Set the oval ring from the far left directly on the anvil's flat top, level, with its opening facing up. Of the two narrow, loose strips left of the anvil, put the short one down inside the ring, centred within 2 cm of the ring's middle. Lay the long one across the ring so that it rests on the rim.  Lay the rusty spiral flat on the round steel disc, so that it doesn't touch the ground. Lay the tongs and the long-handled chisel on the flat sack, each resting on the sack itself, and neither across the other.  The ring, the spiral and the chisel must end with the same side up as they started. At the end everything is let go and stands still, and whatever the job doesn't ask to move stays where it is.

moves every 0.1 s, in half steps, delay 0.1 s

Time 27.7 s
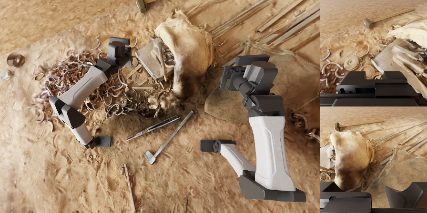C579 R565649305501569573600499499074 L440674354512567574598504481011

L564478529510522491490
L556478528510522491490
L553476529511520489490
L552474526511520489490
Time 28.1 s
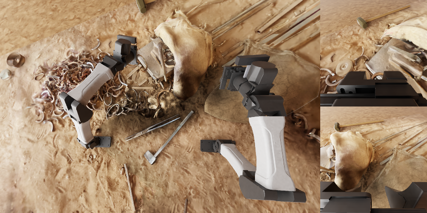C579 R565649305501569573600499499074 L445678358516568572597504475011

L546470524512518488490
L543466522514516488490
L541466522514516488490
L540466523514516488490
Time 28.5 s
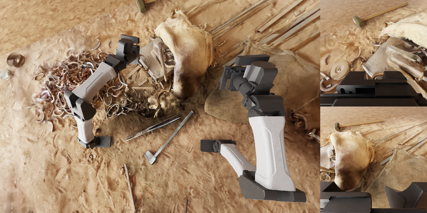C579 R565649305501569573600499499074 L448681359518569570596504472011

L539468525514514488490
L537468525514514488490
L533470520514512488490
L530470517511512489490
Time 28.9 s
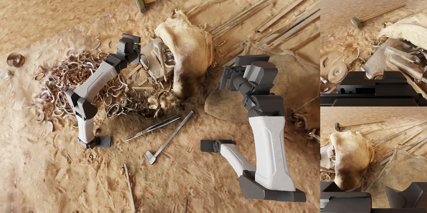C579 R565649305501569573600499499074 L449681361520568571595504469011

L530470517511510489490
L530470517511510489490
L528470516511510489490
L524470515511508489490
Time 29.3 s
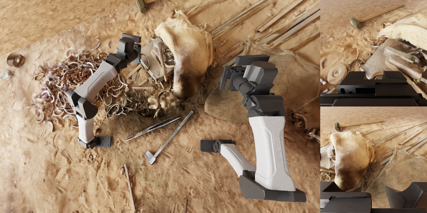C579 R565649305501569573600499499074 L450681361521568570595503468011

L522472514511506489490
L516474513512504492490
L511476511509502493490
L506484507506500496490
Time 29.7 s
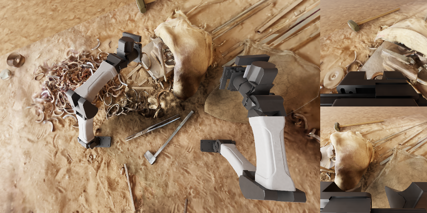C579 R565649305501569573600499499074 L452679362526565572594501465011

L502490501
L499494497
L497494497
L497494497
